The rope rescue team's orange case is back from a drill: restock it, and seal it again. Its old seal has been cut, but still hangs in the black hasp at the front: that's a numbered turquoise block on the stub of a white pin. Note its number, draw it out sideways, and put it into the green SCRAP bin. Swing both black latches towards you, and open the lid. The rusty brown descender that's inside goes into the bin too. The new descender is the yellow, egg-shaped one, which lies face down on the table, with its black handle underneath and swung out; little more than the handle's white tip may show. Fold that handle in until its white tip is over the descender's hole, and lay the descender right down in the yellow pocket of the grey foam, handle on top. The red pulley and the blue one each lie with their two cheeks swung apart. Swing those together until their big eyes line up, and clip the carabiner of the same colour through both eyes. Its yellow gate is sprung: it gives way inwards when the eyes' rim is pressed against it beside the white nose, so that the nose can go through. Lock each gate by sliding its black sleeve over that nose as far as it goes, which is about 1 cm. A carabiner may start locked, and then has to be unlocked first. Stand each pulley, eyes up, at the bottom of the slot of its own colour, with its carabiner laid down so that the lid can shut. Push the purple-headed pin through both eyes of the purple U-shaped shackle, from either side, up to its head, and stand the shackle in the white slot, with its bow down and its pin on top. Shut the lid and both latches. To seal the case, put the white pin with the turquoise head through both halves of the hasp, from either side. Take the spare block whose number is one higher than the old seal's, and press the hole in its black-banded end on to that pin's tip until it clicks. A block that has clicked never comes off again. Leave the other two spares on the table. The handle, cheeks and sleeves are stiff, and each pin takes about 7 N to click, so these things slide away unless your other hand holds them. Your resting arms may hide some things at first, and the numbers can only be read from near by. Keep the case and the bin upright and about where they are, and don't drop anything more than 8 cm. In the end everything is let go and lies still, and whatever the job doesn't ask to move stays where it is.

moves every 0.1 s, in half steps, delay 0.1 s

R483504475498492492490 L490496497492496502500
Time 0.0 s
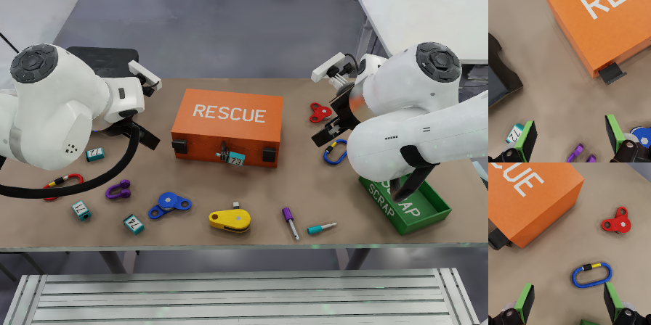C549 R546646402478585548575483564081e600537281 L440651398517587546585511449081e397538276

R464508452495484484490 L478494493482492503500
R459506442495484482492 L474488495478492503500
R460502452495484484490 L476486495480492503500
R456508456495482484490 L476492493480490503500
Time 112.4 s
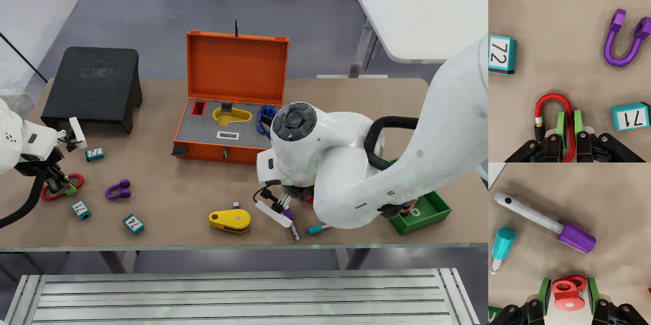C549 R538676377524593529423500564043e589539299 L397676379521597516560500420008e392538281

R500498498500500500478 L500500500500500500492
R500500500500500500485 L500500500500500500492
R500502500500500500470
R500502500500500500470
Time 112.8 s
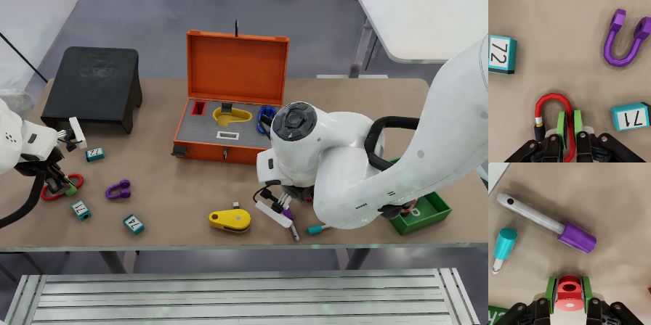C549 R538676377524593529423500564031e589539298 L397676379521596516560500420008e392538281

R500502500500500500470
hold
hold
hold
R496470504500502506490
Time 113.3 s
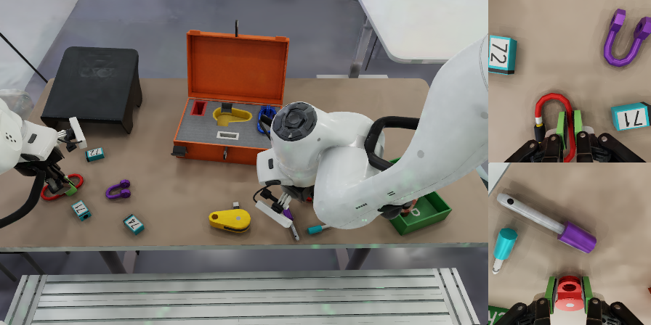C549 R538676377524593529423500564031e590539297 L397676379521597516560500420008e392538281

R492438508501506512490
R483418515503510524490
R477428517502514532490
R467446526500514536490
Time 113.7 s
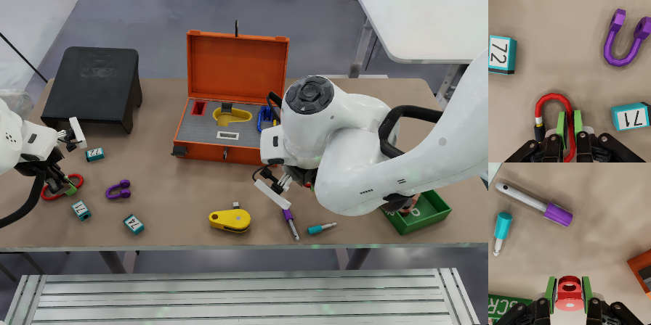C549 R534662380510595530429486569031e596537291 L397676379521597516560500420008e392538281

R462448534498514534490
R454452538498514534490
R452454540496512536490
R450464539496512536490
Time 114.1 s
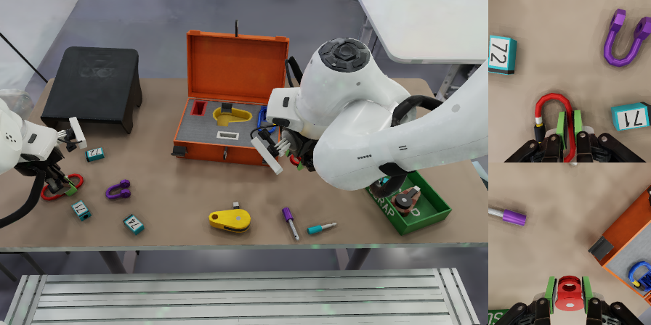C549 R526653387492595529441472576031e599537290 L397676379521597516560500420008e392538281

R448468543494512534490
R465482526497508520490
R464484528495508522490
R456478534493512528490
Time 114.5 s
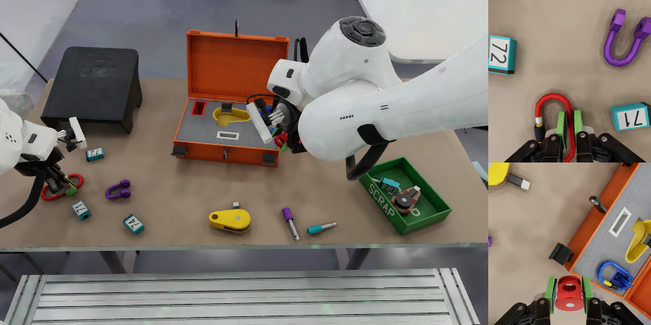C549 R518648394475593528455463581031e597538293 L397676379521597516560500420008e392538281

R462482532495506522490
R460486532493506522490
R454484536490510530490
R462484532495504522490
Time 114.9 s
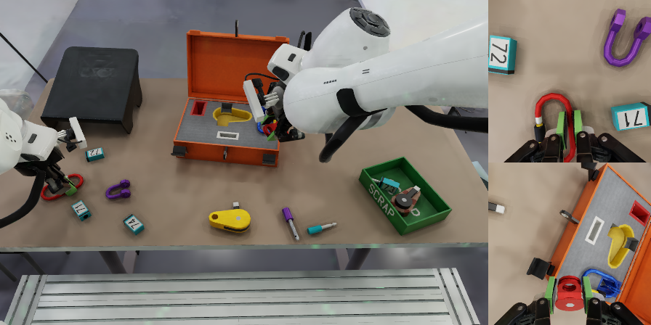C549 R509643402458587526471460587031e593539298 L397676379521597516560500420008e392538281

R460490534493504520490
R452484534489510527490
R458484532493506524490
R462494536493506522490
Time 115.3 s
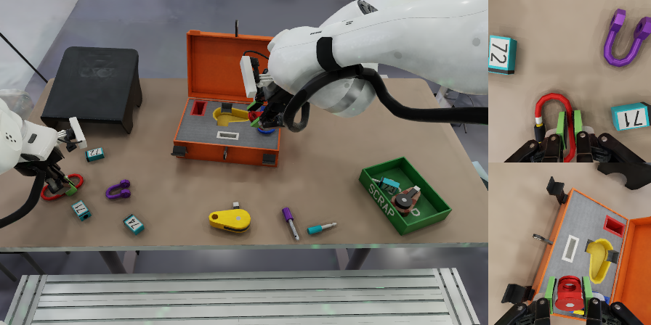C549 R501641409447581523481461590031e587541303 L397676379521597516560500420008e392538281

R454490536489508527490
R458486534491504524490
R462492538491504522490
R450490535487506525490
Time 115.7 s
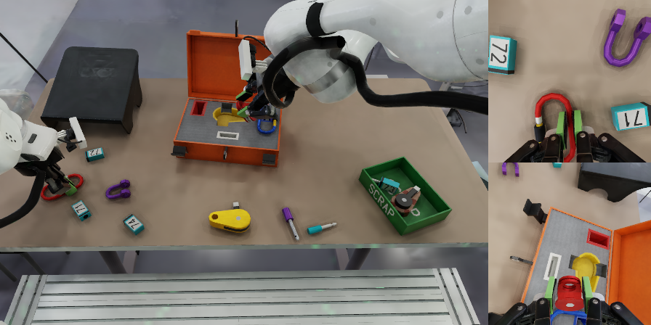C549 R495641415436574521492467594031e581544309 L397676379521597516560500420008e392538281

R456488532491504522490
R462496538489504521490
R452490536487506527490
R458490534491502522490
